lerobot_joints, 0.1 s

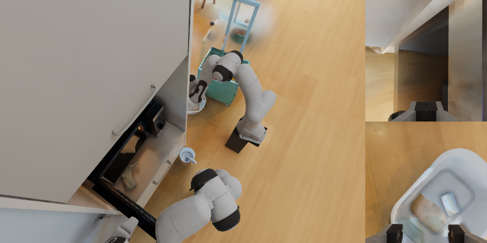R joints -8 46 2 -123 -13 169 -27, 530 -347 282, 1 -2 -100, 98 -22 2, 47. L joints 3 -5 58 -115 -12 82 107, 246 653 726, 0 -56 -83, -1 -83 56, 0. Camera 74 488 1789, 23 -36 -90, -85 -53 0
{"right_j1.pos": -8.2, "right_j2.pos": 45.8, "right_j3.pos": 1.7, "right_j4.pos": -122.7, "right_j5.pos": -13.3, "right_j6.pos": 169.2, "right_j7.pos": -26.8, "right_grip.pos": 60, "left_j1.pos": 2.8, "left_j2.pos": -5.3, "left_j3.pos": 58.5, "left_j4.pos": -114.7, "left_j5.pos": -12.1, "left_j6.pos": 82.2, "left_j7.pos": 106.9, "left_grip.pos": 0}

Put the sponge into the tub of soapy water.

{"right_j1.pos": -13.2, "right_j2.pos": 60.5, "right_j3.pos": 3.6, "right_j4.pos": -104.9, "right_j5.pos": -17.5, "right_j6.pos": 168.1, "right_j7.pos": -37.8, "right_grip.pos": 77, "left_j1.pos": 2.8, "left_j2.pos": -5.3, "left_j3.pos": 58.5, "left_j4.pos": -114.7, "left_j5.pos": -12.1, "left_j6.pos": 82.2, "left_j7.pos": 106.9, "left_grip.pos": 0}
